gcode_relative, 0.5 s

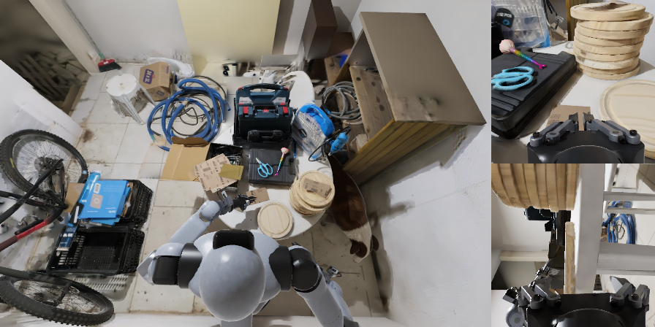R 103 -311 -4, 80 60 -7, -3 -7 -100, 90. L 337 -94 67, 34 -81 -48, -92 -38 -1, 8. Camera 26 -18 1247, 41 -1 -91, 1 -100 2

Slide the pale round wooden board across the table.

T1 G91 G1 X-2.2 Y11.3 Z-7.5 A1.8 B0.5 C-1.1 S89.8
T2 G91 G1 X0.5 Y-6.3 Z-8.0 A1.1 B0.5 C-0.8 S8.2
